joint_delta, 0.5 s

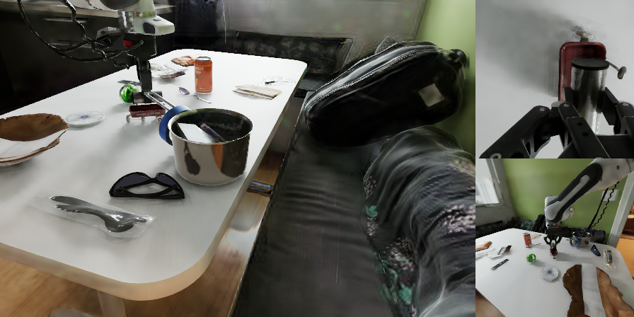R joints 21 53 -6 -75 6 129 41, 715 209 73, 0 0 -100, 48 88 -1, 33. Camera 272 -507 356, 66 56 -50, 66 -75 4

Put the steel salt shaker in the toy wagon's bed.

R500513502498502516498467
